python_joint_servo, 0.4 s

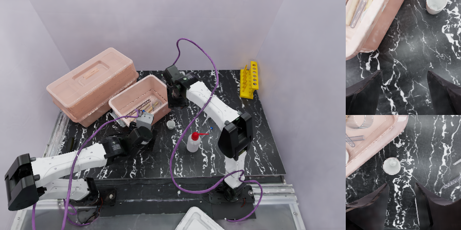R joints 35 110 107 -63 13 28, 366 -72 173, 45 5 -89, 9 -100 -1, 39. L joints -60 70 46 -22 -33 -27, 223 72 132, 76 -24 -61, -33 -94 -4, 66. Camera -153 -28 897, 54 -3 -84, -2 -100 2
right.servo_j([0.617, 1.922, 1.876, -1.093, 0.219, 0.486])
right.gripper.move(0.039)
left.servo_j([-1.051, 1.221, 0.809, -0.390, -0.572, -0.469])
left.gripper.move(0.066)

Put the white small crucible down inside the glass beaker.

right.servo_j([0.521, 1.791, 1.738, -1.170, 0.290, 0.701])
left.servo_j([-1.049, 1.509, 1.022, -0.342, -0.704, -0.620])
